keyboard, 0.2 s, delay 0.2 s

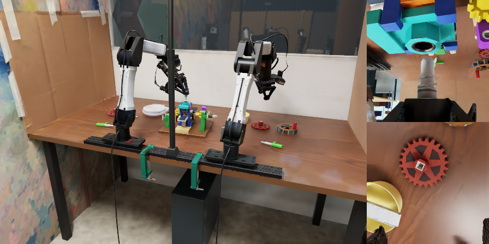R 414 370 1346, 11 97 21, 14 19 -97, 67. L 10 359 1363, 61 72 -34, 49 0 87, 30. Camera 575, 0 36 93, 100 0 0

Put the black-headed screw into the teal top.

L> a1 f8 s1 k1 j1 x30
